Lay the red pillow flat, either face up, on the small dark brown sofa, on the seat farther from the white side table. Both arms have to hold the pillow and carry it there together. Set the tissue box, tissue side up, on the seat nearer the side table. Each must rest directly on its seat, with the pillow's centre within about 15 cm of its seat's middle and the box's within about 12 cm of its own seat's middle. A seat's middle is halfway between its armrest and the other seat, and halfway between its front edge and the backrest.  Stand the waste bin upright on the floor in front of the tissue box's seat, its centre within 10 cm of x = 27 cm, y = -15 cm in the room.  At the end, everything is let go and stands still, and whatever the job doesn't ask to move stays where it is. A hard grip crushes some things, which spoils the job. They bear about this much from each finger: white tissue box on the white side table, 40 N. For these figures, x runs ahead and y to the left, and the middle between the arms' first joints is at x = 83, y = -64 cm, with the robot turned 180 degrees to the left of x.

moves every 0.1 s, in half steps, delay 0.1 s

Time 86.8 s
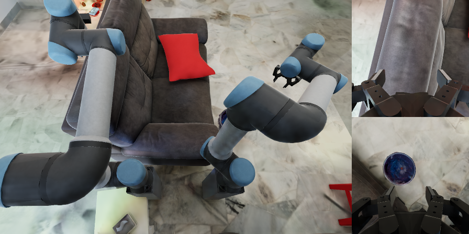C561 R652688409509599509570500429051 L402638408484593532597509524084

L312558313477450492500
L366542354483464493500
L351552309482454489500
L346562262478446486500
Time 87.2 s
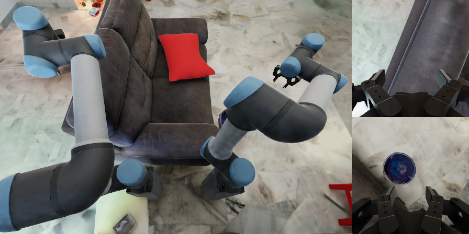C561 R652688409509599509570500429051 L381644388481596521591509541084

L377552300482454487500
L380558255481446483500
L418542316486460488500
L424550273484452483500
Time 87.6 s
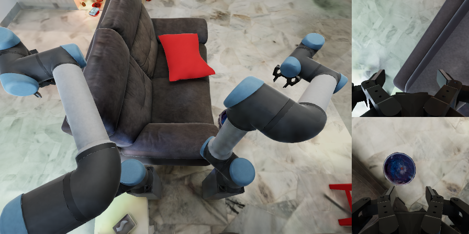C561 R652688409509599509570500429051 L365651362484598509581508559084

L438558237483444479500
L455548280487454482500
L472552252487446478500
L496554238490442476500
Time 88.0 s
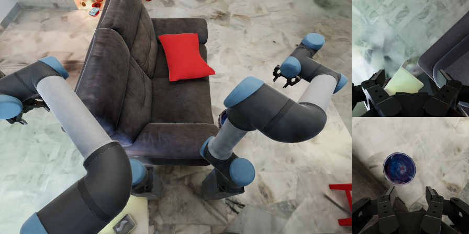C561 R651688409509599509570500429051 L357657334490600500568507573084

L504542290491452480500
L524546277493448479500
L544546278494448477500
L561548273496444475500
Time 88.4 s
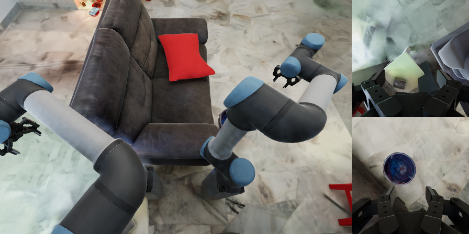C561 R651688409509599509570500429051 L358662306500600495550504586084

L577546279496444475500
L585542303498448475500
L586536334499454480500
L576528371501462482500
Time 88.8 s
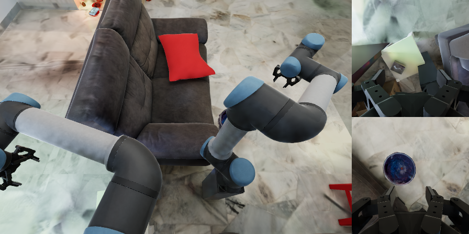C561 R651688409509599509570500429051 L366668281511599495530502595084

L560520408502472488500
L540514444501482492500
L526508468501490496500
L515504484
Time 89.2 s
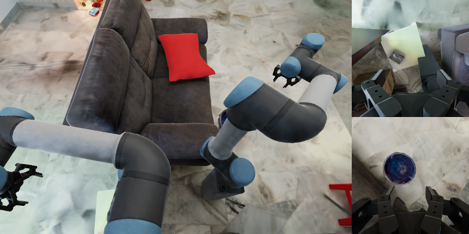C561 R651688409509599509570500429051 L372670270517599497519500598084

L507502493
L505502497
L502502498
L502502498
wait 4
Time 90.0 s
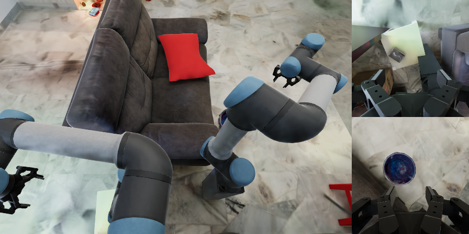C561 R651688409509599509570500429051 L373671269517598497518500598084

hold
L496506499
L485524493500496498500
L470556485499490496500
L454596472495484493500
L442640458493476491500
L438682443490470488500
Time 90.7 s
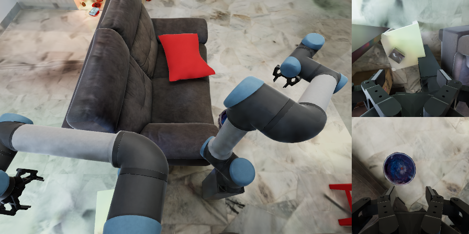C561 R651688409509599509570500429051 L370678267519598497514500599084

L445720428488464486500
L461754415486460484500
L477704429488468488500
L499724421486464486500
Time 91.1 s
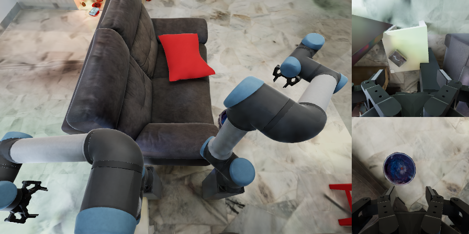C561 R651688409509599509570500429051 L363704259525597496500505600084

L526740413486462486500
L530694430488470488500
L557716422488466486500
L588730419486462484500
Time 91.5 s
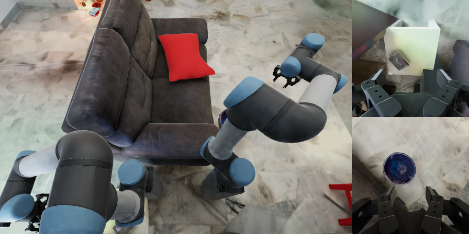C561 R651688409509599509570500429051 L365729250530595495486510599084

L577684436490468486500
L608698433488464484500
L638700437486462484500
L618658450490470486500
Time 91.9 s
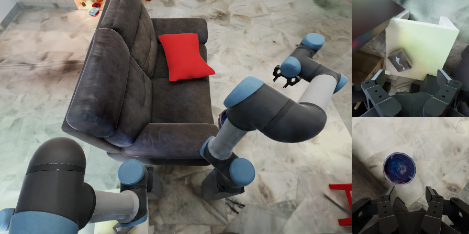C561 R651688409509599509570500429051 L376754241537593495473516595084

L643660454488468484500
L662652462488468484500
L683648469489466482500
L694638477489464482500
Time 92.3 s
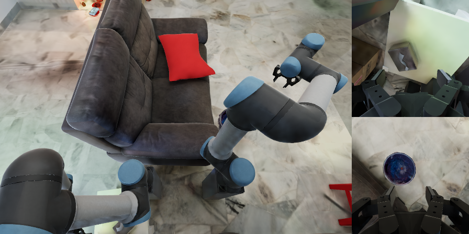C561 R651688409509599509570500429051 L393773236543590496461522590084

L691616487488466484500
L673592494490470486500
L644568499492476489500
L607546503493482491500
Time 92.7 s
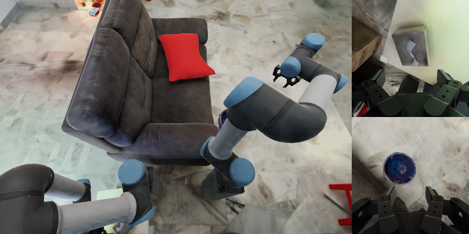C561 R651688409509599509570500429051 L415787234549587499451528583084

L568528503495490493500
L540516502497494495500
L520508501
L510504500
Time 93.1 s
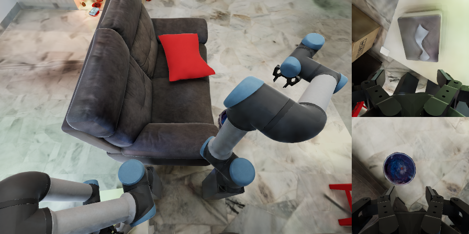C561 R651688409509599509570500429051 L423790235551586500448531580084

L506504499
L504502499
L504502499
hold
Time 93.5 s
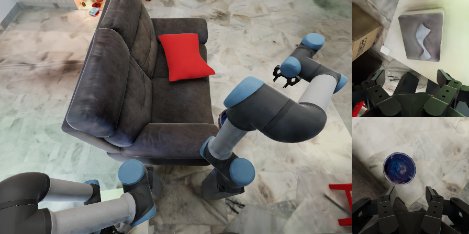C561 R651688409509599509570500429051 L423790234551586500448531580084

hold
hold
hold
hold
L507504507502500500479
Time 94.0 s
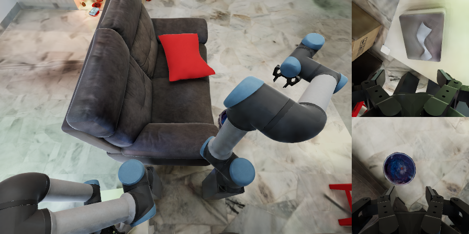C561 R651688409509599509570500429051 L424790234552586499448532580084

L516508515502500498479
L525512522502500498479
L530514527
L534516530503500496489
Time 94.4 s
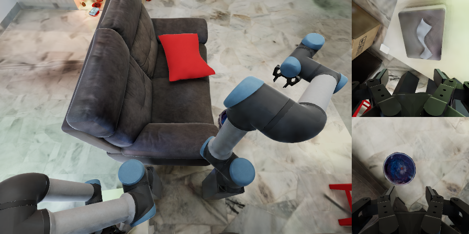C561 R651688409509599509570500429051 L426791236552585500448531580063

L534516530
L536516530
L534516530505500497500
L530522527505500497487
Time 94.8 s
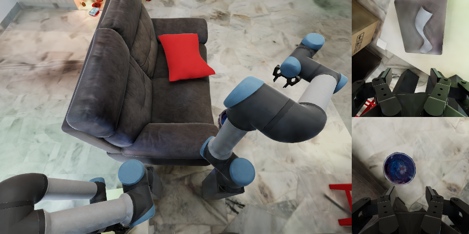C561 R651688409509599509570500429051 L430793239553585501449531580063

L526528525505500497487
L525532522502500498487
L523536522
L523538522502500498500
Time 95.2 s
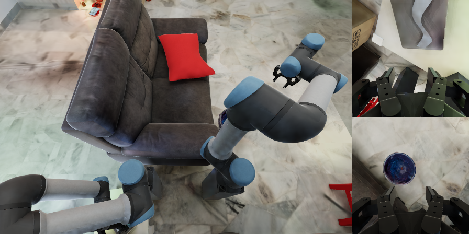C561 R651688409509599509570500429051 L434797242554584502449531580050

L523538522
L523538522
L521534520503500496500
L516536515
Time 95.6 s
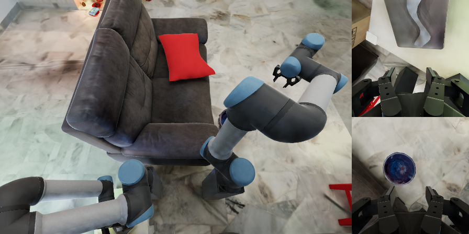C561 R651688409509599509570500429051 L436801244555584503449531580050

L511540510
L505544507
L499548504
L497550504
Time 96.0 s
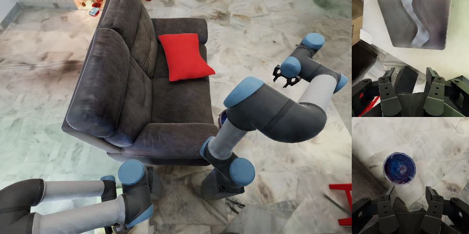C561 R651688409509599509570500429051 L438806246556583503449531580050

L497552504
L497552504
L497550504
L487538494
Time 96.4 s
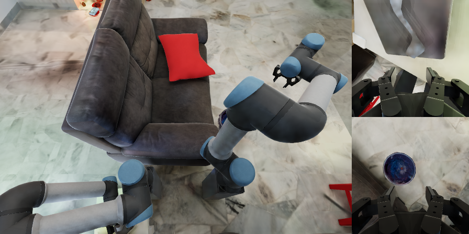C561 R651688409509599509570500429051 L439812246556583503449531580050

L476526486
L476516484
L476508476502510500500
L475504468502518502500
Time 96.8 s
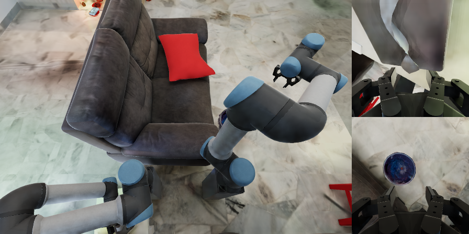C561 R651688409509599509570500429051 L437815245556583503449531581050

L474502461501526504500
L473502457503534505500
L473500453503538507500
L475500457503538507500
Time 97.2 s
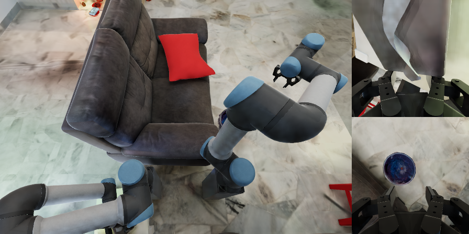C561 R651688409509599509570500429051 L435815240556583498459530586050

L473500457503540507500
L471500457501542506500
L474500461501538504500
L472500461501540504500
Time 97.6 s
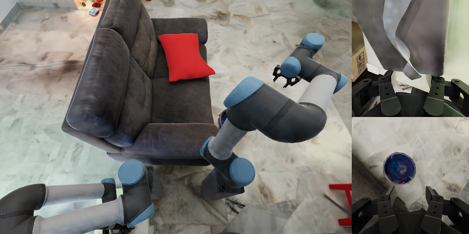C561 R651688409509599509570500429051 L433815235553584490473528592050

L472500461503542505500
L473500465503538505500
L469500467503540505500
L467500466503542505500
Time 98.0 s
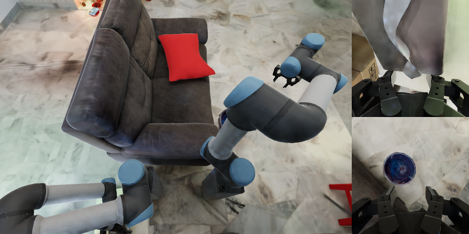C561 R651688409509599509570500429051 L430815231549586483487527595050

L468500471504538503500
L466500470504540503500
L462500470504542503500
L464500474504538503500
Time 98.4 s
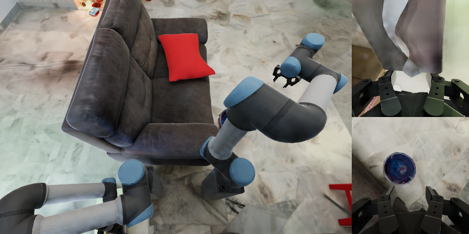C561 R651688409509599509570500429051 L427814227545586476502525597050

L460500473503540505500
L457500475503542505500
L459500477504540503500
L456500483504536503500
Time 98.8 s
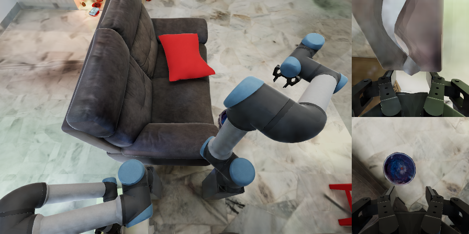C561 R651688409509599509570500429051 L423814224539587471518524595050

L453500488504530503500
L449500492506526503500
L450502494506522503500
L447500500505516505500
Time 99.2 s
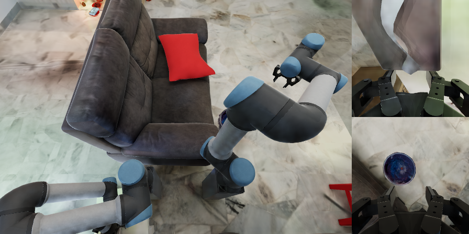C561 R651688409509599509570500429051 L418814222535588468529522593050

L445500503505510505500
L442498507505506505500
L442498511507502505500
L441498513507500505500
